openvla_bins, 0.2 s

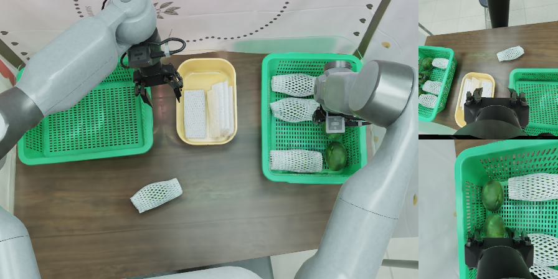R 341 -41 1327, 23 22 95, -97 3 23, 65. L -105 -89 1149, 16 52 84, -98 17 8, 66. Camera 1325, 0 -22 -98

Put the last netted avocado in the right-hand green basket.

124 125 114 128 128 128 206 128 128 128 128 128 128 185
